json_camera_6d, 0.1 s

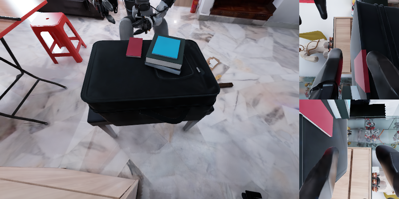R -179 -389 551, 61 76 -24, 12 -39 -91, 46. L -83 -383 649, -71 60 -36, -3 49 87, 28. Camera 1089, 1 -51 -86
{"right": {"position": [-0.179, -0.389, 0.551], "rotation": [0.787, -0.524, 0.326, 0.118, -0.390, -0.913], "gripper": 0.046}, "left": {"position": [-0.083, -0.383, 0.649], "rotation": [-0.701, -0.631, 0.331, -0.031, 0.491, 0.871], "gripper": 0.028}}

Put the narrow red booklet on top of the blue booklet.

{"right": {"position": [-0.179, -0.388, 0.551], "rotation": [0.787, -0.523, 0.326, 0.119, -0.390, -0.913], "gripper": 0.046}, "left": {"position": [-0.085, -0.365, 0.647], "rotation": [-0.721, -0.618, 0.313, -0.017, 0.467, 0.884], "gripper": 0.028}}
